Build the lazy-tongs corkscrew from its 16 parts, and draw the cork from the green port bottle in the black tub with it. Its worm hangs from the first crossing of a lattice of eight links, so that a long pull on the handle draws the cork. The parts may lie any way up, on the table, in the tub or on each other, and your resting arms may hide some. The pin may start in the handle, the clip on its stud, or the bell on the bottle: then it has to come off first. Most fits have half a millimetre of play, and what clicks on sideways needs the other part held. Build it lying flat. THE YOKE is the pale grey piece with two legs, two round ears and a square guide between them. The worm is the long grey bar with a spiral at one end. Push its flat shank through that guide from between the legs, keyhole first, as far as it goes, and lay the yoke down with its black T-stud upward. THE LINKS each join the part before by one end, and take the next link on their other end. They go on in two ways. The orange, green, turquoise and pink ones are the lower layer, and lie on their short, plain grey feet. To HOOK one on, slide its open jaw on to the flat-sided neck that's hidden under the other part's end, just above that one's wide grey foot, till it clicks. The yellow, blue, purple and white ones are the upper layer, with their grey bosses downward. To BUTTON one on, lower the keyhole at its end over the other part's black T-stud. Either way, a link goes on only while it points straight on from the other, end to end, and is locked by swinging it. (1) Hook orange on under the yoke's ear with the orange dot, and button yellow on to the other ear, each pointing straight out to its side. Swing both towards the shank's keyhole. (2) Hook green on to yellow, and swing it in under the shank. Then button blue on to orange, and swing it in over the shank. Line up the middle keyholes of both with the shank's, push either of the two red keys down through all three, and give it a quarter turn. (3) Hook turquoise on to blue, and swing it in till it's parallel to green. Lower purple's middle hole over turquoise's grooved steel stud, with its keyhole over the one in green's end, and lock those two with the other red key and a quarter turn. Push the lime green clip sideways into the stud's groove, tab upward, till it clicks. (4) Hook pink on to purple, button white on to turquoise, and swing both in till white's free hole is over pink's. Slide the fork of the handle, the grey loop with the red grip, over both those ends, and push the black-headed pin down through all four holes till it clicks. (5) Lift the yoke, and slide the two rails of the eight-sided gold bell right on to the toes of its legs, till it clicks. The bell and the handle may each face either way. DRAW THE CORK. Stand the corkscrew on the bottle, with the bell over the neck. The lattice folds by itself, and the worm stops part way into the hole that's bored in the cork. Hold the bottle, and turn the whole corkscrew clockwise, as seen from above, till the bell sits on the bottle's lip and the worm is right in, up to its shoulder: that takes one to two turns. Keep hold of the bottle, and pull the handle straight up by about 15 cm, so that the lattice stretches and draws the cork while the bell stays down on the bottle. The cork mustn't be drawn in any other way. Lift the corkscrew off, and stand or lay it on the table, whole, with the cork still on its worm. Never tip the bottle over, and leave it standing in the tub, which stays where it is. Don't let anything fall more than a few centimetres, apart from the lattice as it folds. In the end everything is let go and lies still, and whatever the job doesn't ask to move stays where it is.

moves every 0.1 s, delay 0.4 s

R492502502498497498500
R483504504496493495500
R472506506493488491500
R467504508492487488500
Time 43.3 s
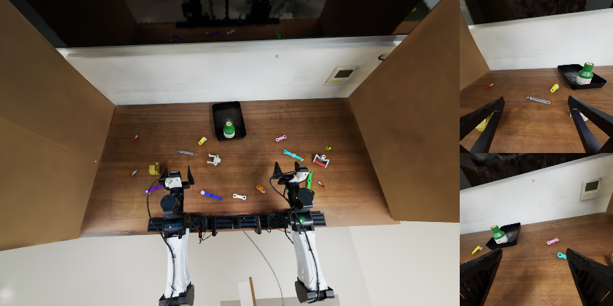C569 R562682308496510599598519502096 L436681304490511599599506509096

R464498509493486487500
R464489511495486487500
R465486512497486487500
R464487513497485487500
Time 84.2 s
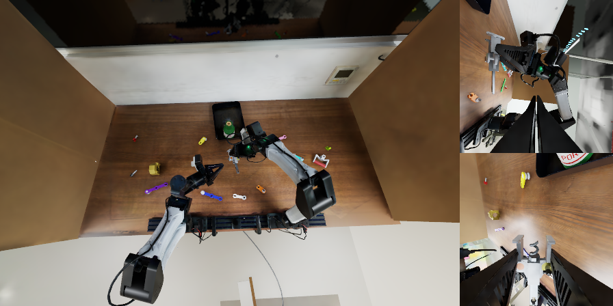C569 R501694324441580507580558513046 L489667301586499552490402515002

R506527523509496475490
R507527523509496475490
R506529518507497479490
R506528512505497483490
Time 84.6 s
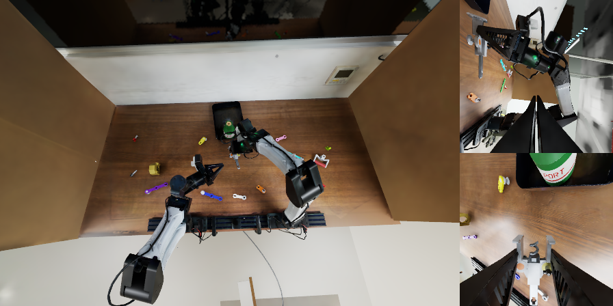C569 R502703332462591513591535520046 L489667301586499552490402514002

R505525507503498488490
R502520507503498491490
R500512505502498494490
R498511502501497496490
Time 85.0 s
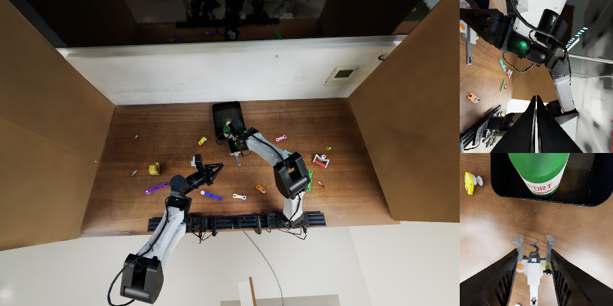C569 R503712339482596520596512525046 L489667301586499552490401514002

R496510500501497498490
R496511499
R497514496
R499517494498498498490
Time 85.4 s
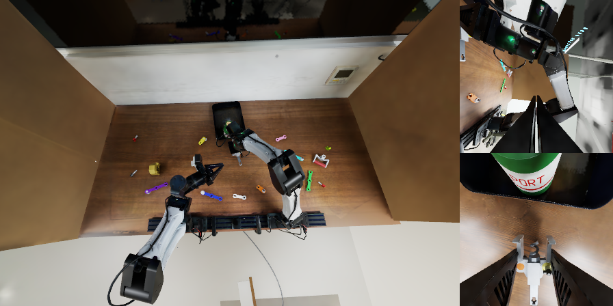C569 R505718341491597522597503525046 L489667301586499552490401514002

R500519492497498498490
R501518490496498498490
R502517488496498497490
R502515488496498497490
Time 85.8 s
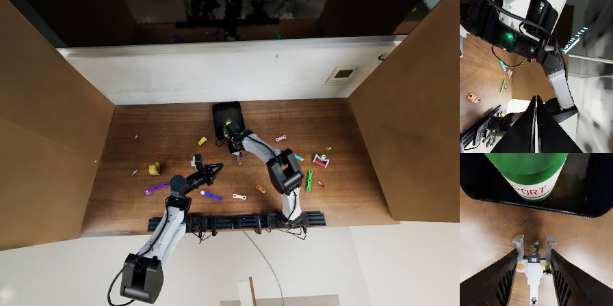C569 R504719343490596525597503526046 L489667301586499552490401514002

R503515488496498497490
R503515488496498497490
R503515488496498497490
R502512490496498498490
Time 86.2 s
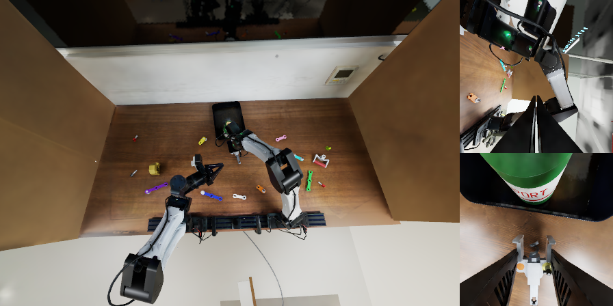C569 R504720344490596526597503526046 L489667301586499552490401514002

R501507494
R500502497
R500500498
R500500498
R500500498
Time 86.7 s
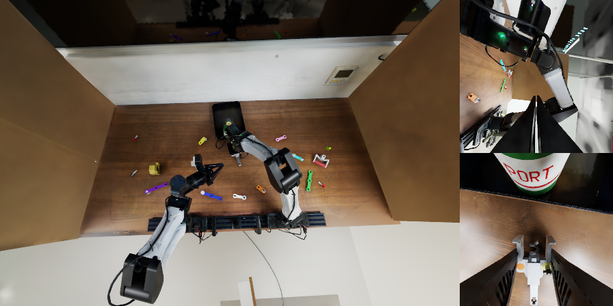C569 R504723342492597523596502527046 L489667301586499552490401514002

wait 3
R500500499500500500517
R500500499500500500517
R500499499500500500514
R499499500
hold
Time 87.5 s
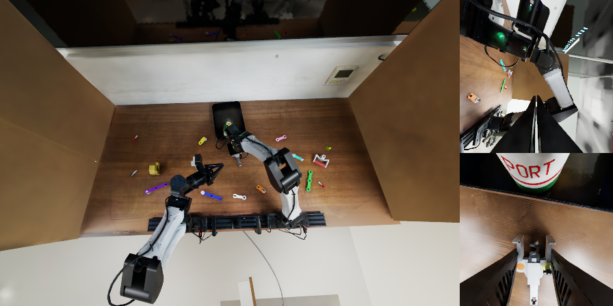C569 R504723341492597523596501528047 L489667301586499552490401514002

hold
R500493499
R501487497
R501464496
R500441496502501502500
R503441494505498504500
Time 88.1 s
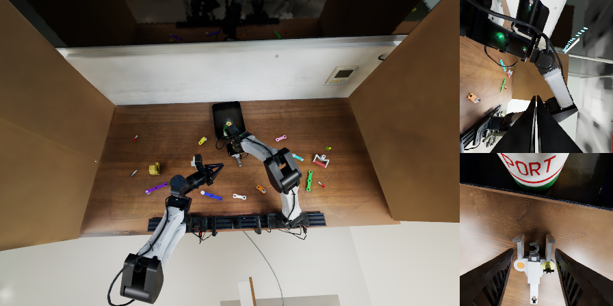C569 R504724341492597522596501528062 L489667301586499552490401514002

R504450496509495507500
R513468482506492504500
R521486471502490501500
R520491472501490501500
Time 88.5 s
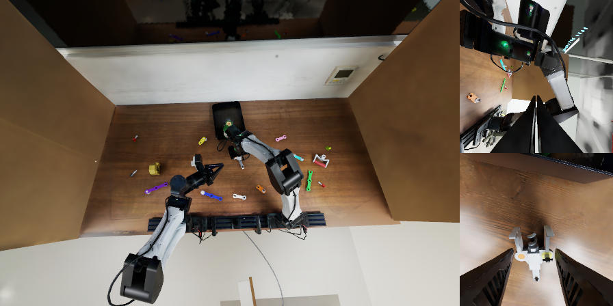C569 R508719335497599514596498528062 L489667301586499552490401514002

R519489474501489501500
R519487474502488502500
R518488475502489502500
R519489474502489502500
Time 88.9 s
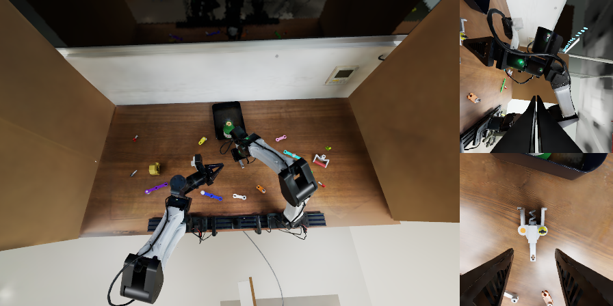C569 R513712326495599516593499536062 L489667301586499552490401514002

R520490473502489502500
R520491474501490502500
R520491473501490502480
R521493471500489501480
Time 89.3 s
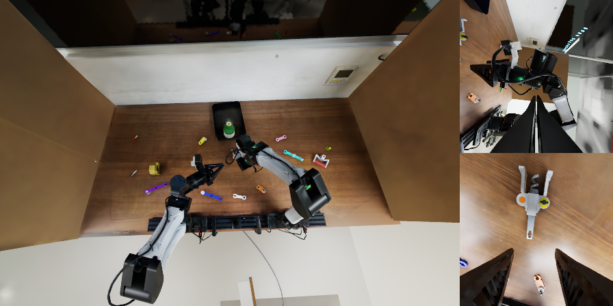C569 R519711315494599513588499547062 L489667301586499552490401514002

R521494471500489501490
R521494470500489501500
R521494469500489501500
R520494471500490501500
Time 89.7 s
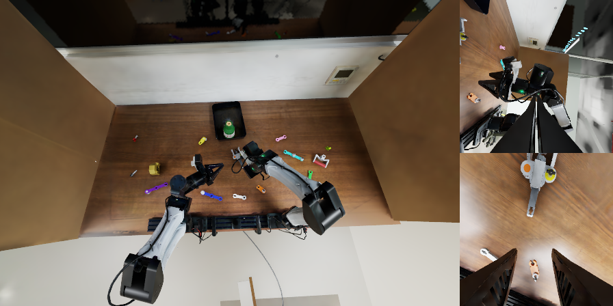C569 R526709304493599512583499556047 L489667301586499552490401514002

R517499475500491501500
R514503480500492501500
R511505483500493501500
R509504486500495501500
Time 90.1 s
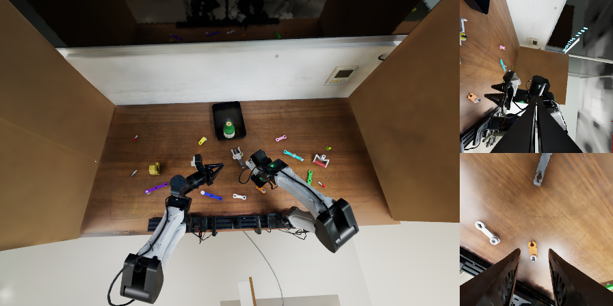C569 R533709292493599508576500566042 L489667301586499552490401514002

R507502491500496501500
R503503496
R501505499
R500507500
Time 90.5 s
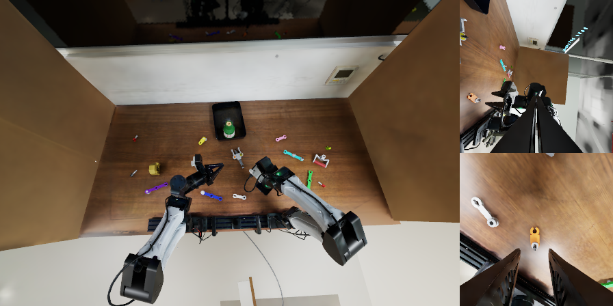C569 R538710285493600507570500572042 L489667301586499552490401514002

R499507502
R498508502
R498508502
R498505502
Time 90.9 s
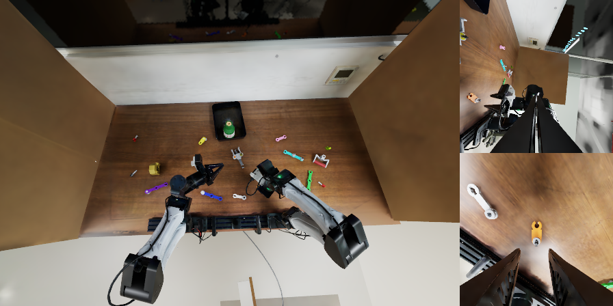C569 R540712282494600505567500574042 L489667301586499552490401514002

R499502502
R498501503
R498501503
R498500503
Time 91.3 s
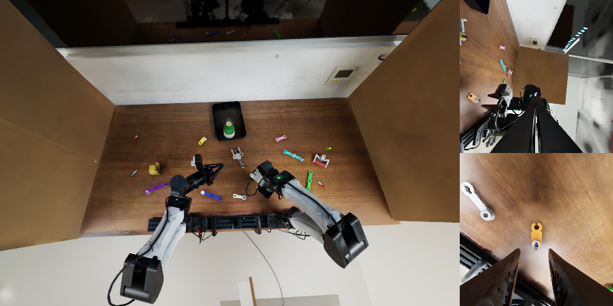C569 R540715282493600506567500574042 L489667301586499552490401514002

R499500503
hold
hold
hold
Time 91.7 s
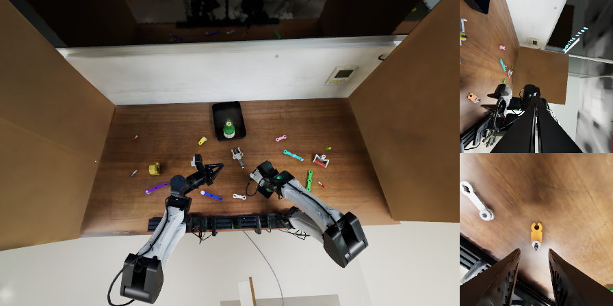C569 R539715282493600506567500574042 L489667301586499552490401514002

hold
hold
hold
R500507502
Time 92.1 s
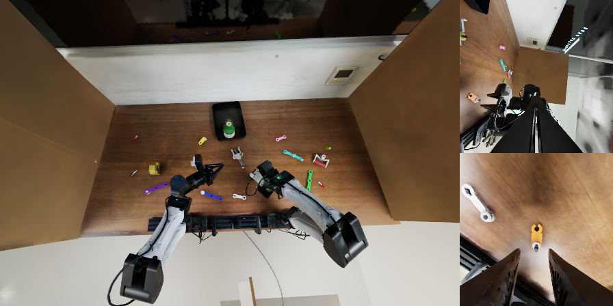C569 R539715283492600506567501574042 L489667301586499552490401514002

R500513504
R500517502
R500516500
R500513499
R500510499
R500506499
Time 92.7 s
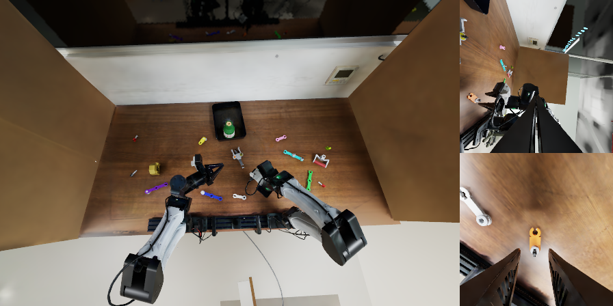C569 R539718284491599507568501573042 L489667301586499552490401514002

R500506500
R499507500
R499508499
R500506499
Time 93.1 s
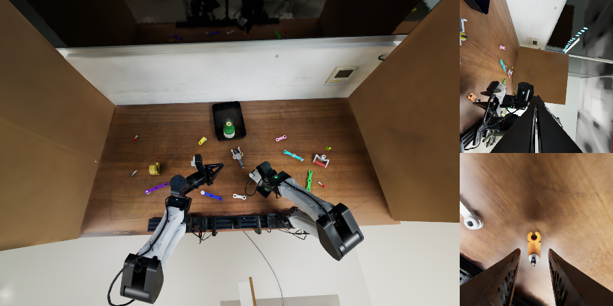C569 R539722284492599506568501573042 L489667301586499552490401514002

R499505499
R499503499
R500502499
hold
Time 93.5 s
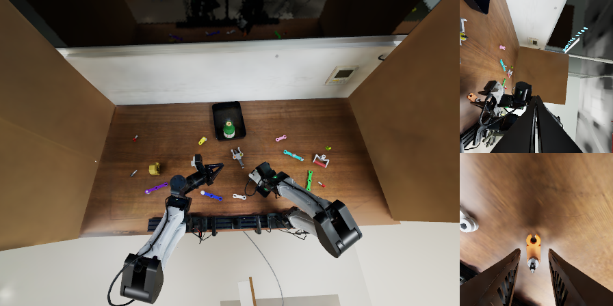C569 R538724284492599506568501573042 L489667301586499552490401514002

hold
R499500499501499500460
R499500499501499500460
R500500500501500500479
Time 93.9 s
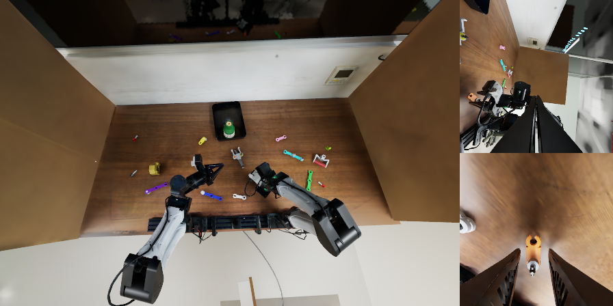C569 R539725284492599506568501573042 L489667301586499552490401514002

R500500500500500500479
R500500500500500500479
hold
R500492500 L493504500499501504500
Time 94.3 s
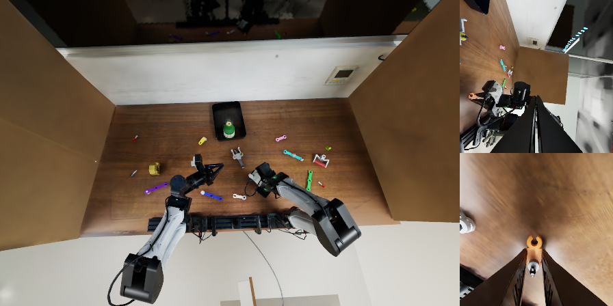C569 R539725284492599506568501573022 L489667301586499552490401514002

R500484500 L485507500497502508500
R499471501 L475508498498504514500
R496460507503500501490 L471504496501507518500
R492452513506500503490 L469502494505510520500
R491451514506500503490 L470501494509512522500
R478466514505505503490 L469501497513514523500
R464481515504509502490 L468505501514514524500
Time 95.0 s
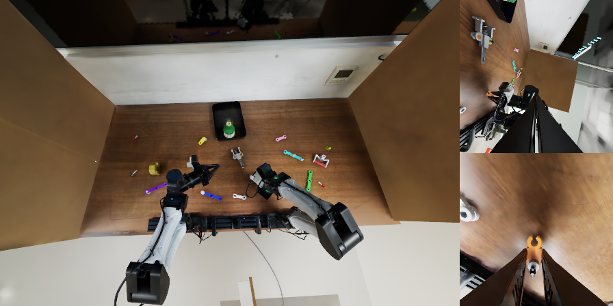C569 R541722281494600502568502573022 L482673302584516552499405530002

R457492513502515501490 L470505504516513523500
R454495514502520501490 L472507504515512522500
R453494516503522501490 L473510504511510521500
R467493515504518501490 L480509503509507516500
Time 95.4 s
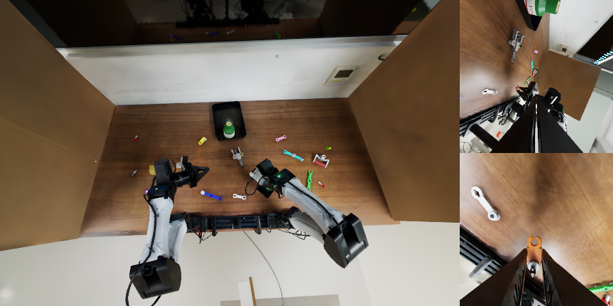C569 R537711283492600504567502574022 L471677300583538541519412544002

R468493515504519501490 L480510502506506515500
R463494515504519501490 L478511499501505515500
R453495516504520501490 L474514500498505517500
R466494514504516501490 L480511500500504513500
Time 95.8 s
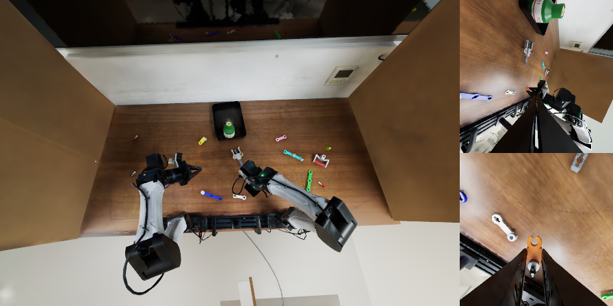C569 R523712284493600504575503566022 L463679301578550536538415536002

R466494514504517501490 L479512500499504513500
R461494515504518501490 L477512498497504514500
R452496515503519501490 L473514498496504516500
R452497515503520501490 L471515498496504517500
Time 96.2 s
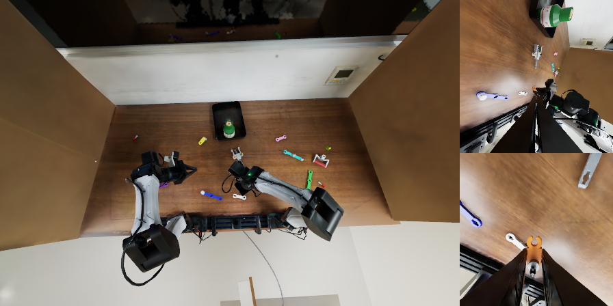C569 R513713285495600504584502555022 L457682301573560533551421533002

R453497514503521501490 L471516497495504517500
R454497513503521500490 L471516496494504517500
R454497512503521500490 L470516496494504517500
R453498513503521500490 L470515496494504517500
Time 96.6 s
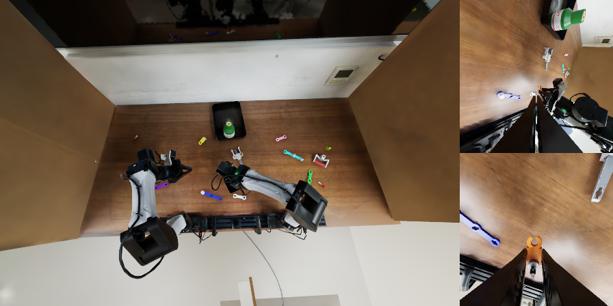C569 R501714288495600506590502543022 L450685302565570529562429533002

R453498513503521500490 L470515495493503517500
R457507512503520500490 L467516494492504518500
R460516511504519500490 L464517494491504520500
R472516509503515499490 L469515494492503517500
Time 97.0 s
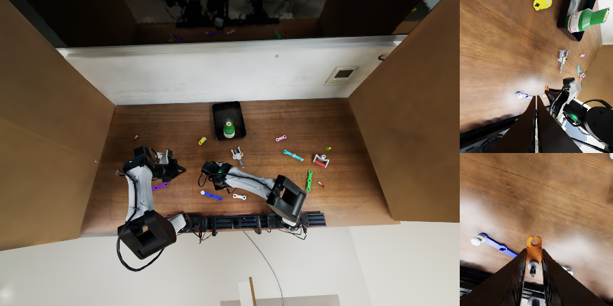C569 R486715290496600506596502527022 L442688302554581524574442533002

R484518507503510499490 L467516493492503518500
R491517508504507500490 L463516494492503519500
R493512507504504500490 L469513496494503516500
R498509505503503499490 L471512496493503516500
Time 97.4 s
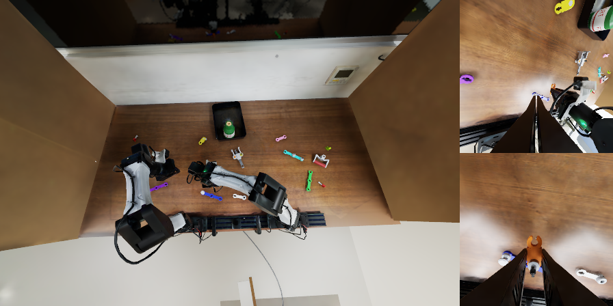C569 R473719292498600507599502510022 L433693302540590516584457533002

R500506504503502498490 L473511496494503515500
R501505503503502498490 L473511497494503515500
R502505503502502497490 L477509497494503513500
R502505503502502497490 L480508497495502511500
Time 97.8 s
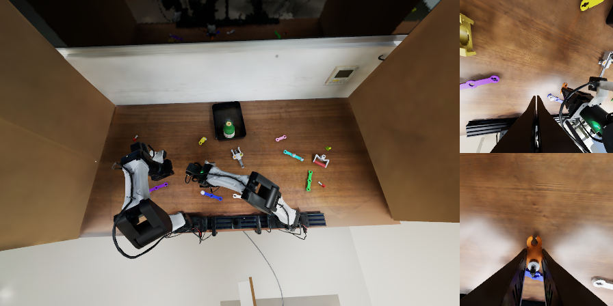C569 R470724293497600507600502505022 L425696301525596510591473532002

R501504502502502498490 L483507498496502509500
L485506498496502508500
L486506497496502508500
L486505498497501508500
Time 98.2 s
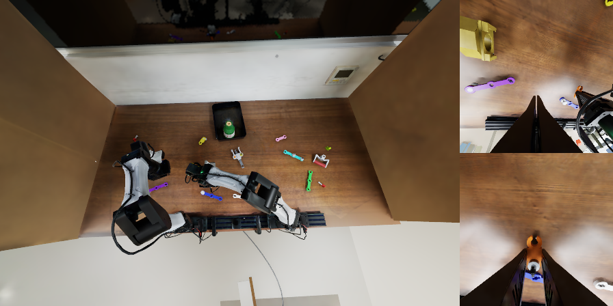C569 R470725294498600508600502504022 L419699301513599505594486531002

L487505498497501507500
L491505497497501505500
L493504497497501504500
L495503497498501503500
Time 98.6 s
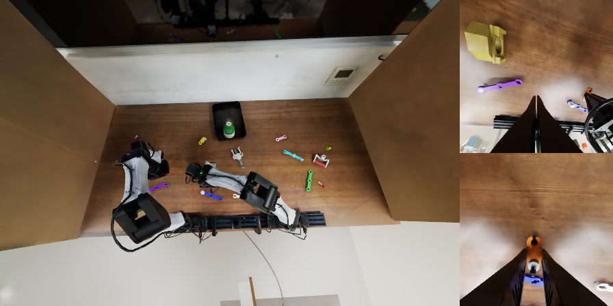C569 R470725294499600509600501503022 L415701301507600503595492529002

L496503497498500502500
L497503498
L497503498
L498503498
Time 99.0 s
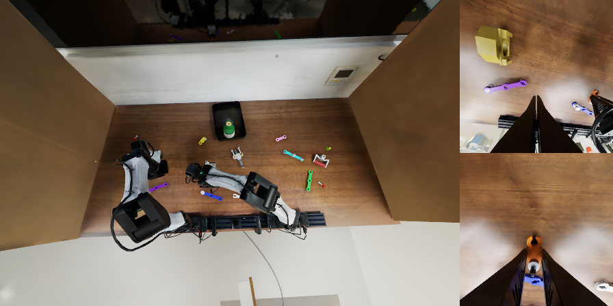C569 R470725294499600509600501503022 L413701301503600502596496529002

L498502498
L499502498
L500502499
L500502499
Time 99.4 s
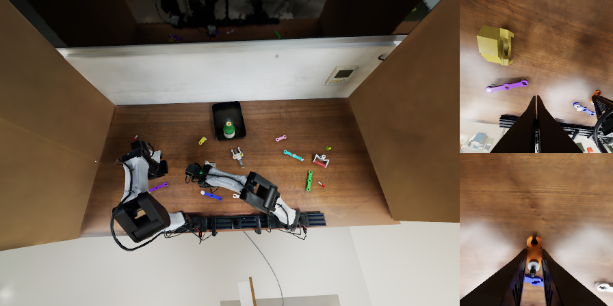C569 R470725294499600510600501503022 L413701301502600501596498528002

L501501499
hold
hold
hold
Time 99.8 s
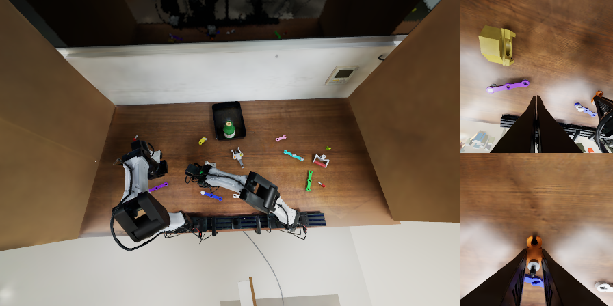C569 R470725294499600510600501503022 L412702301501600501596499528002

hold
hold
hold
R500500500500500500514
R500500500500500500510
R500500500500500500508
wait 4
R500491500
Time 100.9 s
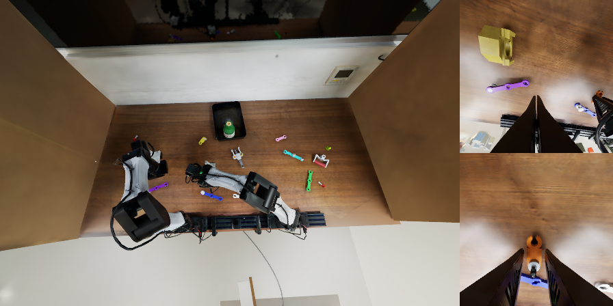C569 R470725294499600510600501503032 L412702301501600501596499528002

R500484500
R499472500
R498462501
R497454502501500503500 L513502497500502500500
R495448502502500505500 L526503495501504500500
R503455503502500506500 L537502495503505501500
R512466504502500507500 L540497497505504502500
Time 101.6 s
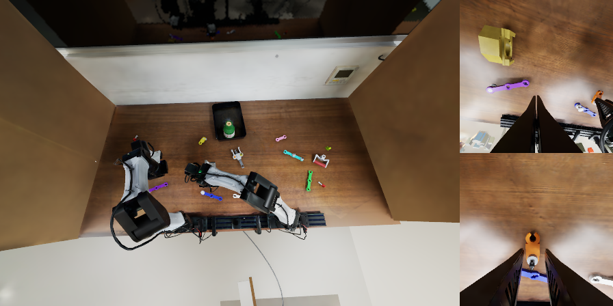C569 R471722294502600508600497503032 L412702301501600501596499528002

R521476504501500505500 L540497497505503502500
R535484500498500502500 L540499497505502501500
R540488501497499501500 L541500497505501501500
R542488499497499502500 L541499497505501501500
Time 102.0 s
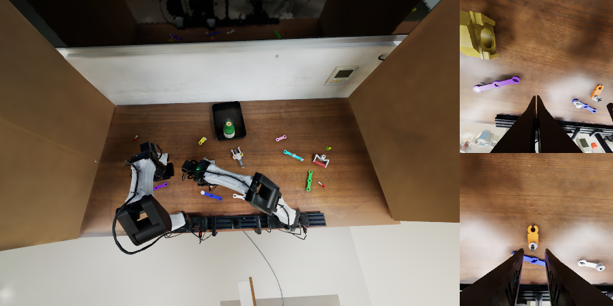C569 R471712294502600508600498503032 L421704298502600499597498522002

R540487498497498503500 L541499496505500501500
R540488497497498504500 L540500496505500501500
R540489497496498504500 L539500496505500501500
R541490496496497503500 L539500496505499501539
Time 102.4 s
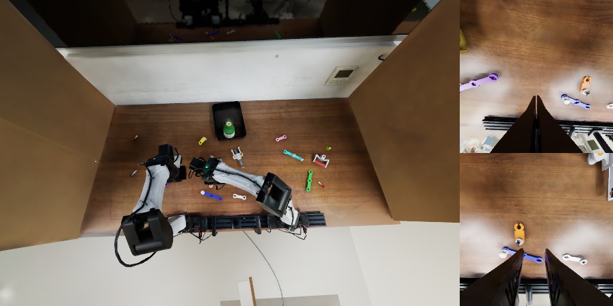C569 R481709294503600507600497501032 L435705296501600502599498514002

R540490496496497503500 L539500496505499500539
R539491495496497503500 L538500496505499500519
R528493494497497503500 L524499498504497500500
R524495493497497502500 L520502499503497501500
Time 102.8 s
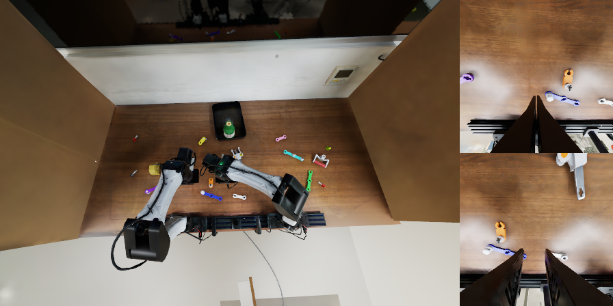C569 R494706295502600505600498500032 L450706293501600504600498506012

R523497492496497501500 L519505500503498501500
R525497492496498502500 L521508500
R523496493497498502500 L517509499501498501500
R518496492497498502500 L512507499
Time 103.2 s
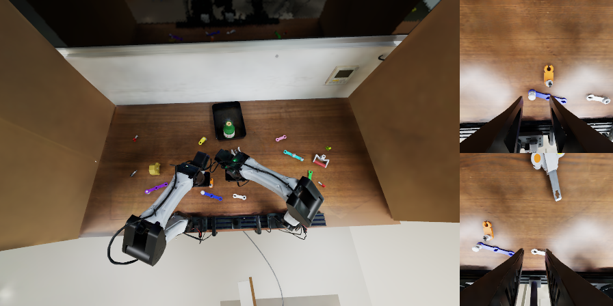C569 R504703295501600504600499501032 L462707291502600507600498502040

R512497492497498502500 L506507500502498501500
R509499491497498502500 L502508502502498501500
R507500491498498502500 L500509502
R507499491 L500509501
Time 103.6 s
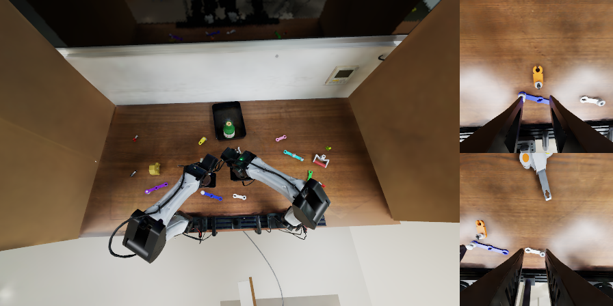C569 R509703296501600502600499501032 L469709291502600508600498501040

R506499492 L500509501
R506499492 L500509501
R504499495 L500507501
R502500497 L500504501
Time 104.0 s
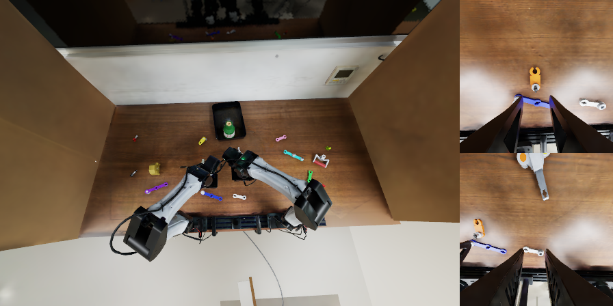C569 R511702295501600502600499502032 L470712291502600509600497502040

R501500498 L500502502
hold
hold
hold
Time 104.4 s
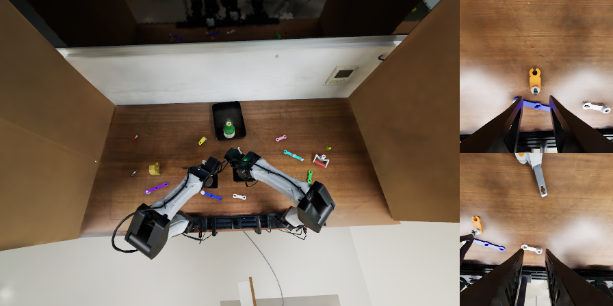C569 R512702294500600501600500503032 L470714291502600509600498502040

hold
hold
hold
hold
hold
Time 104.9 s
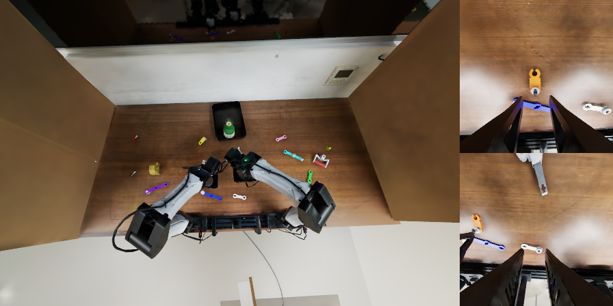C569 R512702294499600500600501503032 L470715291502600510600498502040

L499506501500499501500
L498512502
L498516501500498501500
L498516500
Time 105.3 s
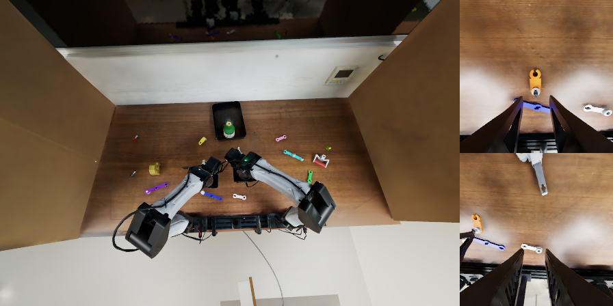C569 R512702294499600500600501503032 L470715292501599510600499502040

L498513501
L498510501
L498506501
L498505500
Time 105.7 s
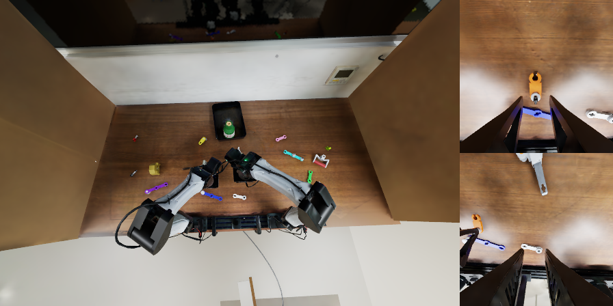C569 R512702294499600500600501503032 L470719292501599511600499503040

L499506501
L499507501
L499507501
L498505500
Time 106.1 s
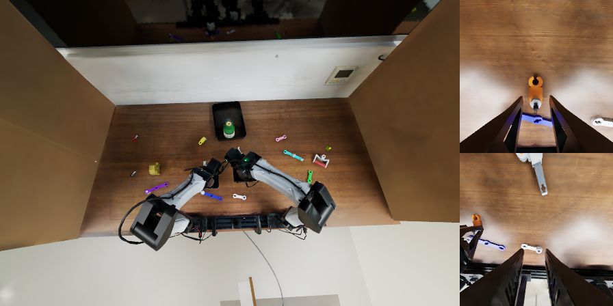C569 R512702294499600500600501503032 L470722292500599511600499504040

L498503500
hold
hold
hold
